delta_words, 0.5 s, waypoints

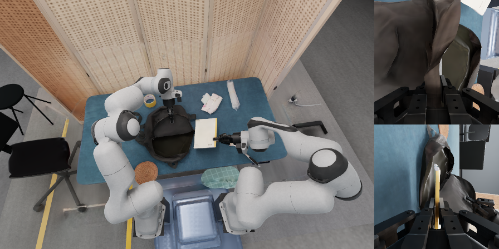R 154 1099 489, -93 36 12, -35 -93 5, 5. L -126 1082 624, 8 82 -57, 10 -57 -81, 9. Camera 1225, -2 88 48, 100 2 0

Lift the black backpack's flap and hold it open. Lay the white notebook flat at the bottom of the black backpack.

R right 1 down 1 near 1 tipaway 0 close 5 L left 6 up 57 away 20 tipnear 5 tipright 2 close 8
